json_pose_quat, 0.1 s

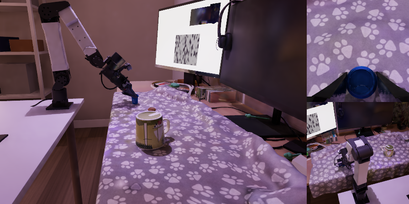R 332 42 51, 70 9 -71, 12 -99 0, 37. Camera 279 -948 295, 14 95 -27, 99 -14 0
{"arm": {"position": [0.332, 0.042, 0.051], "rotation": [0.025, -0.923, -0.054, -0.380], "gripper": 0.037}}

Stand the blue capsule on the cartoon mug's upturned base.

{"arm": {"position": [0.330, 0.032, 0.068], "rotation": [0.020, -0.925, -0.043, -0.377], "gripper": 0.024}}
